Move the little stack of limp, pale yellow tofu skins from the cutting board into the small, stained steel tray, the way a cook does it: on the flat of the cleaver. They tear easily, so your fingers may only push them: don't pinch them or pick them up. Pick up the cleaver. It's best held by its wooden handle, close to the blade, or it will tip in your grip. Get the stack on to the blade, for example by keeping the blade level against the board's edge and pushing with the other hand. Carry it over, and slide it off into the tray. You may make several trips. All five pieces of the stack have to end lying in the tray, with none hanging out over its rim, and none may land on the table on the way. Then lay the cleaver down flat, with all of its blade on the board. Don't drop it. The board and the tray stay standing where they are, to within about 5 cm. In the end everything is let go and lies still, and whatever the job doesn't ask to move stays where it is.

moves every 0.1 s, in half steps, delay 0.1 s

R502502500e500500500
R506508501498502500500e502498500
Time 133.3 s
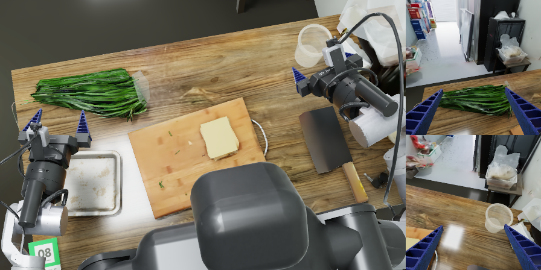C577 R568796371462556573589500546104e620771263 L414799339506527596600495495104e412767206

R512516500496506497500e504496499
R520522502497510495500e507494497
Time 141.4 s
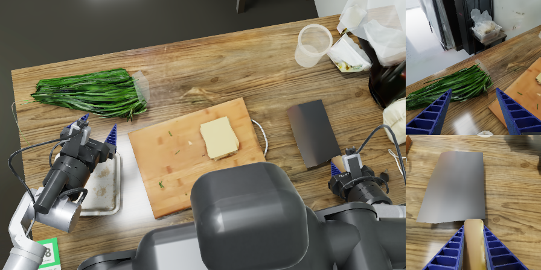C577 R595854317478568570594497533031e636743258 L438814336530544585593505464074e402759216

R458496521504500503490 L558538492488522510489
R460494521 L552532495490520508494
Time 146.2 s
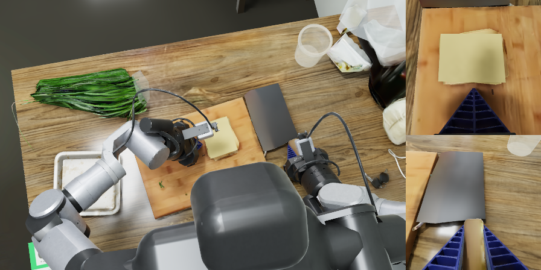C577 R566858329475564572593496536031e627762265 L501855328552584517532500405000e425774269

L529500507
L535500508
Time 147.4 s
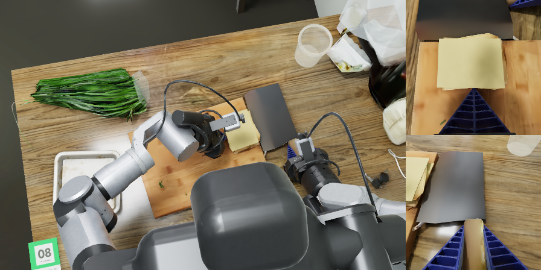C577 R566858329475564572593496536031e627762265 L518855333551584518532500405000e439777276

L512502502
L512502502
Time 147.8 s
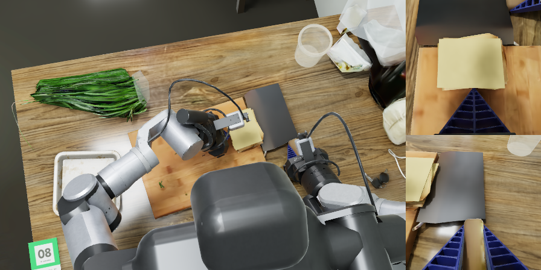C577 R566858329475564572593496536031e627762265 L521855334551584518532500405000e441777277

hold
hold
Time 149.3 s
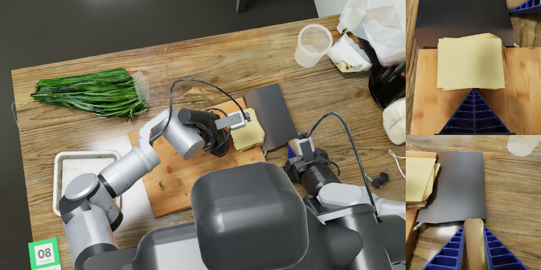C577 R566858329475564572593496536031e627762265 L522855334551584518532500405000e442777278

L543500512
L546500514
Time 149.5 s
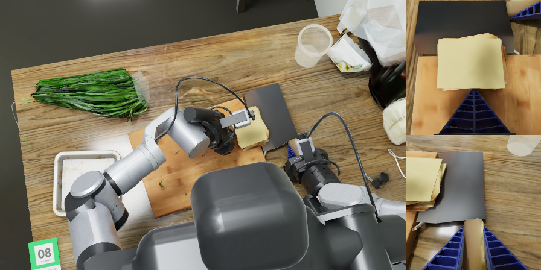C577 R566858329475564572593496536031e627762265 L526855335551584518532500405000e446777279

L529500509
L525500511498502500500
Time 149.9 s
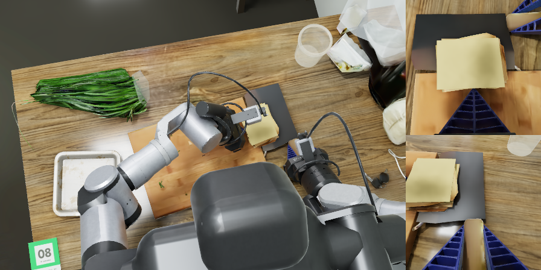C577 R566858329475564572593496536031e627762265 L533855337552584516532499405000e453776282

L515500507
L513500504
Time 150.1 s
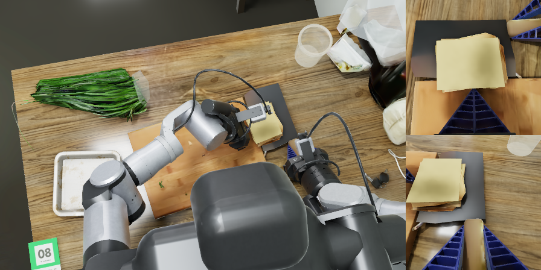C577 R566858329475564572593496536031e627762265 L535855338551584516531499405000e455774284

L517500505
L517500505
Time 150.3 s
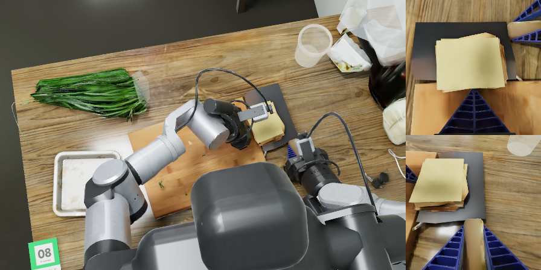C577 R566858329475564572593496536031e627762265 L536855339551584516531499405000e457774285

L515500505
L513500504e510486514
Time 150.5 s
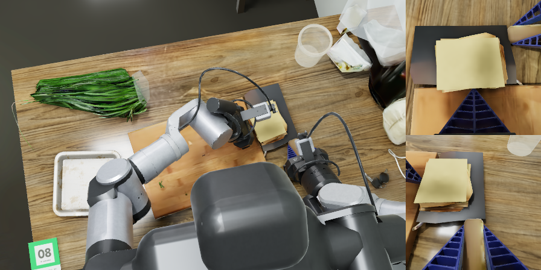C577 R566858329475564572593496536031e627762265 L538855339551584516531499405000e458774285

L513498504e510484514
L500500500
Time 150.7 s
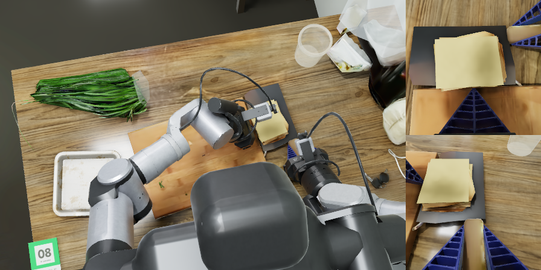C577 R566858329475564572593496536031e627762265 L539855339551584516531499405000e459773285

L500500500500500500500
hold
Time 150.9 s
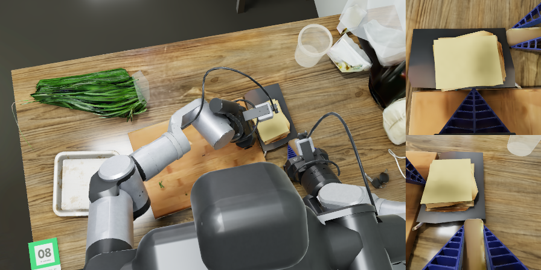C577 R566858329475564572593496536031e627762265 L539855339552584516532499405000e459772287

L504498501
L490496498
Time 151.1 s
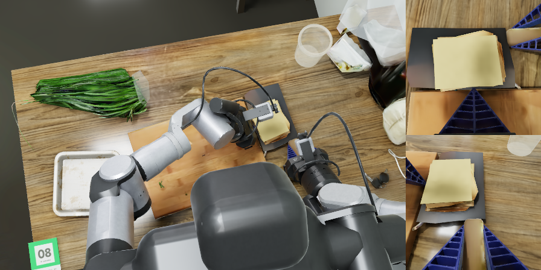C577 R566858329475564572593496536031e627762265 L539855339551584516532498405000e459772287

L492496499
L496498499
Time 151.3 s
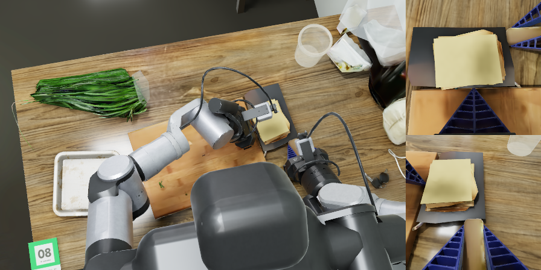C577 R566858329475564572593496536031e627762265 L539855339552584516532498405000e458772287

hold
hold
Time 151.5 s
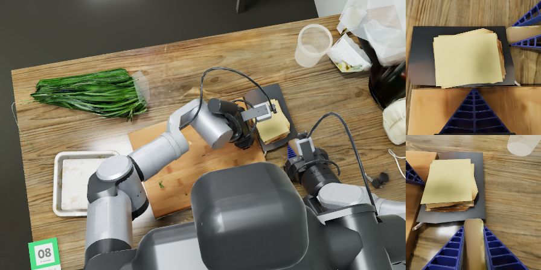C577 R566858329475564572593496536031e627762265 L538855339552584516532498405000e458772287

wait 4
R502496500 L500480502
R502492500 L500460502
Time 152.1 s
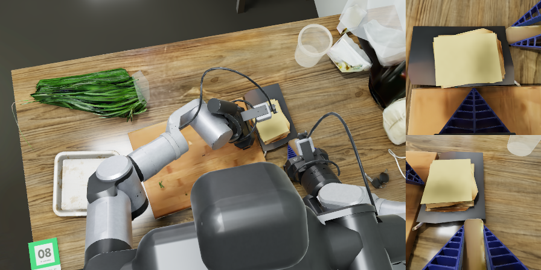C577 R566858329475564572593496536031e627762265 L538854338552584516532498405000e457772287

R504482503 L485444503502498498500
R506474503 L467440500505494497500
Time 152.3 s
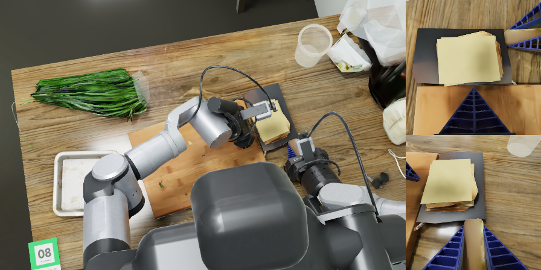C577 R566857329475565572593496536031e627761265 L537850338551584516533498406000e454771287

R506470503 L460440499505494497500
R504480503 L481464494
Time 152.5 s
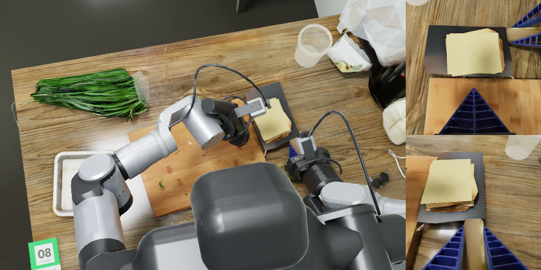C577 R567854330475565572593496536031e628759265 L533844339552584519536499407000e448769287

R490484500500494502490 L472470497503496496500
R480482500500488502490 L450468495505490495500
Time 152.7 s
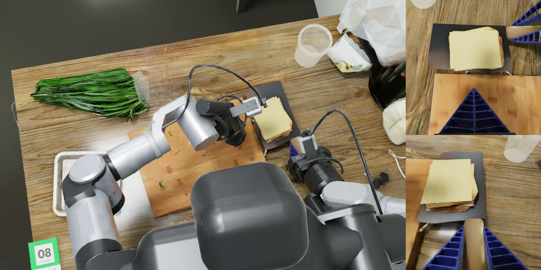C577 R566852330475565572593496536031e629758266 L530840338552583520537499407000e443769286

R471478501500484500490 L440464497507490495500
R482484501500490500490 L467474494503494496500
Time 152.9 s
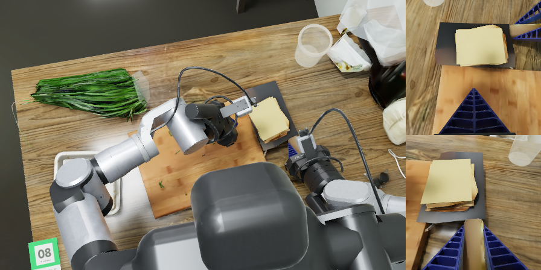C577 R564850330471565571591496541031e630756267 L524837338552582524541501409000e437768284

R472490499500486502490 L462476497503494496500
R462494497500480500490 L446472496505490495500
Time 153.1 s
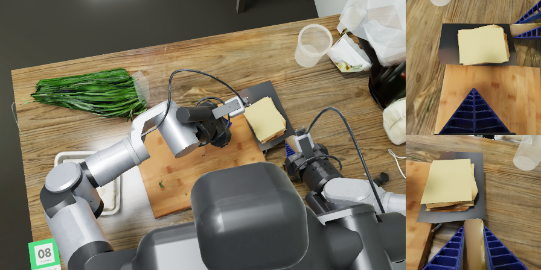C577 R562849329468564569589496545031e630755268 L520834338553581526543501410000e432768282

R454494498500476500490 L435470498505488495500
R470496499500484502490 L462478495503494496500
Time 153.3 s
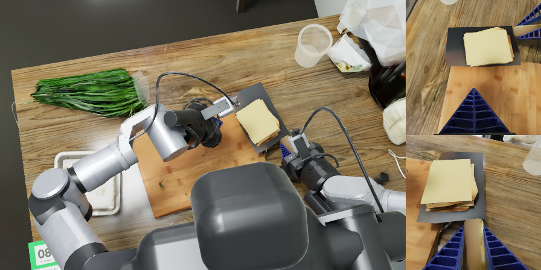C577 R557848329463565567586496552031e630755270 L513832338553580530547502412000e426767279

R469496501500484502490 L460482497503492496500
R464500500500480500490 L444480496505490495500
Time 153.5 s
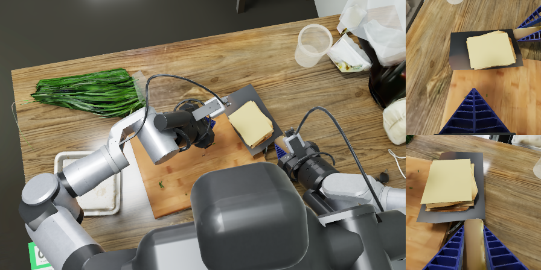C577 R554848329458564564582497557031e629755272 L509830338553579532549502413000e421766276

R456498498500476500490 L431478498507488495500
R470500499500484500490 L458484496505492497500
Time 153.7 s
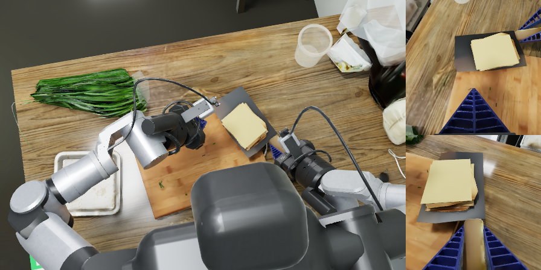C577 R549848329453564560578497563031e629755274 L502828337553577536553503415000e417764272

R469498501500484500490 L458486496503492496500
R462502497498480500490 L443480498505490495500
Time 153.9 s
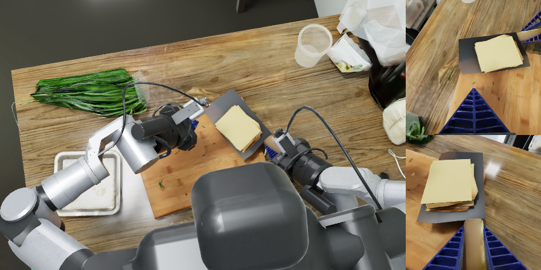C577 R546848328449564558574497568031e628755276 L497826337552576538555504417000e412763268

R452498497500476502490 L431480498505488495500
R467500500500484502490 L458486496503492494500
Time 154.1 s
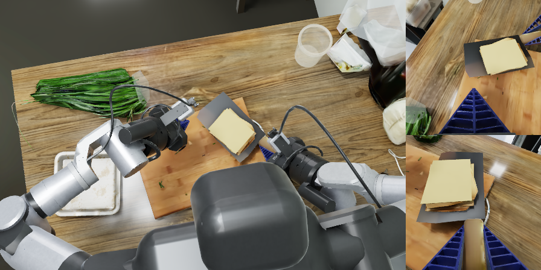C577 R542848328445564553568498573031e627755279 L490824337552574542559504419000e408761264

R465500500500484500490 L456488496503492496500
R456502498500480500490 L442484496505490495500
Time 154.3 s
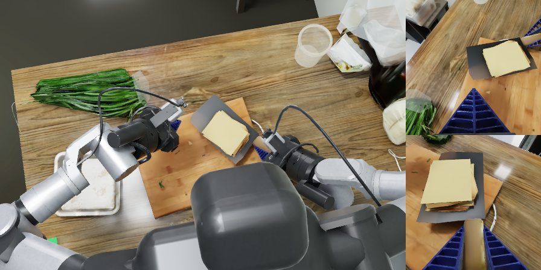C577 R538848328442564550564498577031e626755281 L485823337552573544562504421000e405759260

R442498496500476502490 L429484497507488495500
R464500498500484500490 L456490498505492497500
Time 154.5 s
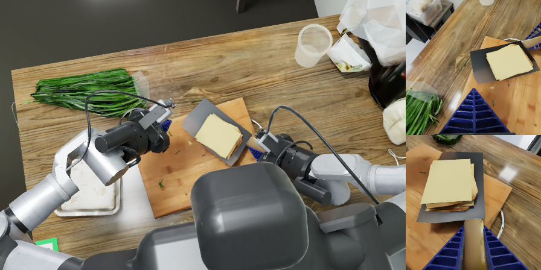C577 R533848327438564545557498582031e624755285 L479821336551571548565505424000e402756255

R460500499502484500490 L456490496503492496500
R444502496502480500490 L442486498505490495500
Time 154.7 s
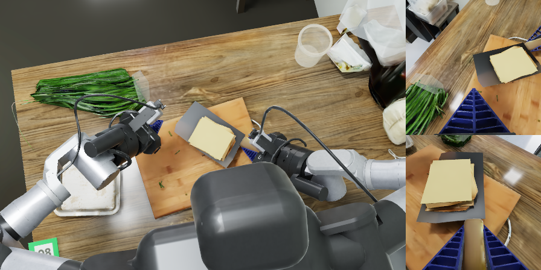C577 R529847327435564541552498585031e622755288 L474820336550570551567505426000e399753251

R429498497502478502490 L427486497505488497500
R455500500500486500490 L454490498502492498500
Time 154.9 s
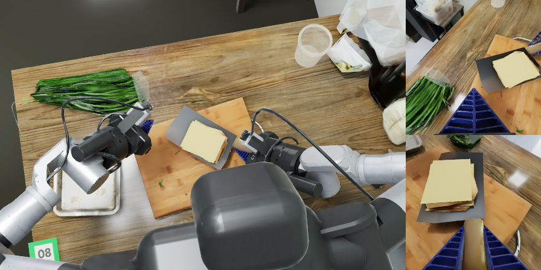C577 R522848326432563537546497589031e619756292 L467819336549568554570505429000e397750248

R458500498502486500490 L456490498505492497500
R443502498502484500490 L442486498505488495500
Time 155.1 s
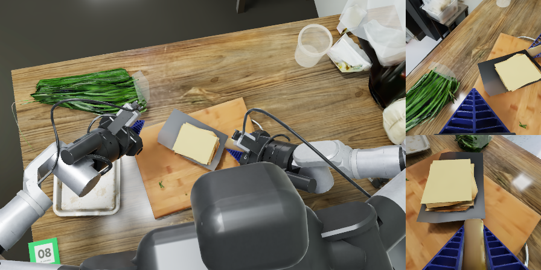C577 R518848326430563533541497591031e615757296 L462817336548567556573505431000e395746245

R430498495502482500490 L425488497505486497500
R453498500502488500490 L451492499505492497500
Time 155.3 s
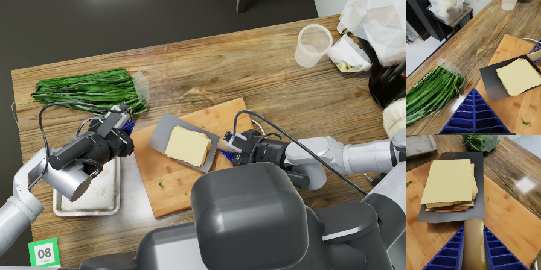C577 R511848326428563529535497593031e612758300 L456816335547565560576505435000e394742241

R455500500504490501490 L450494497505492497500
R445504498504488501490 L438490497505488497500
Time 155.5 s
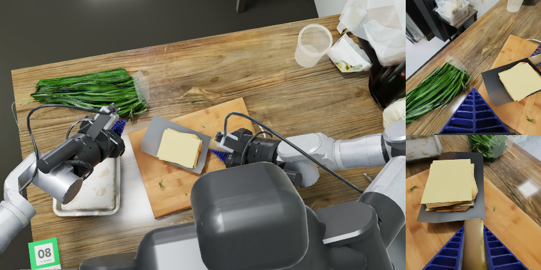C577 R506847325427563527531496595031e607758303 L451815335546563562578505437000e393738239

R432500496504486501490 L423492496503486496500
R457500500502490500490 L452496497502492498500
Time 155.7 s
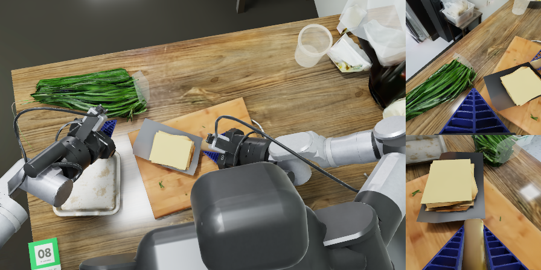C577 R500848325425562524527495596031e603759305 L444813335545561565580505441000e392734237

R455500500502492500490 L443496500504490499500
R445504500504490499490 L435490498505488495500
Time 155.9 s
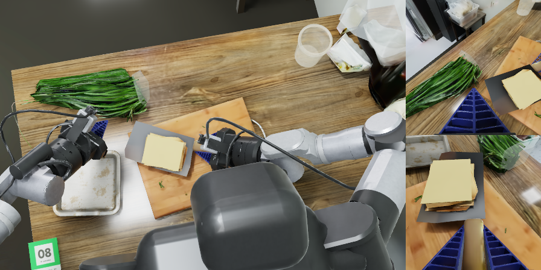C577 R495848325425562522524494597031e599760308 L439813335543560567582505443000e392732235

R429498497504488501490 L423488498505484495500
R457500502502494500490 L447492499503488496500
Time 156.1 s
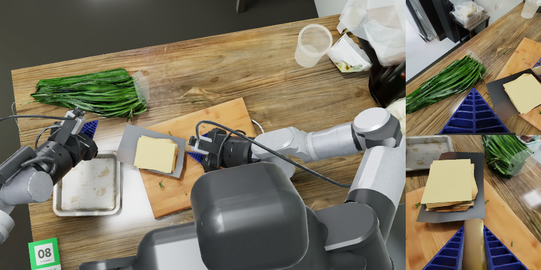C577 R488848324424561520520493598031e593760310 L432811334541558570584504447000e392734231

R457500502504492501490 L448492497503490496500e510538457
R443504498504490499490 L438488497505488495500e515554448
